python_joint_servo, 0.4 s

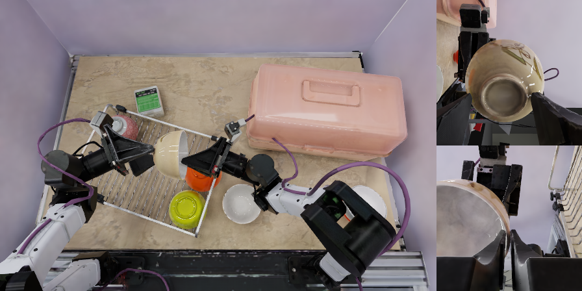R joints 40 106 39 74 -27 93, 275 70 202, 38 92 8, 2 8 -100, 5. L joints 4 73 26 50 66 -96, 278 150 255, 46 -89 1, 4 3 100, 68. Camera 79 -16 847, 34 1 -94, 0 -100 -1
right.servo_j([0.706, 1.857, 0.679, 1.285, -0.478, 1.619])
right.gripper.move(0.005)
left.servo_j([0.066, 1.273, 0.461, 0.870, 1.152, -1.669])
left.gripper.move(0.068)

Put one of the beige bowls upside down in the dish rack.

right.servo_j([0.711, 1.855, 0.678, 1.283, -0.476, 1.624])
right.gripper.move(0.000)
left.servo_j([0.035, 1.256, 0.464, 0.847, 1.113, -1.638])
left.gripper.move(0.059)
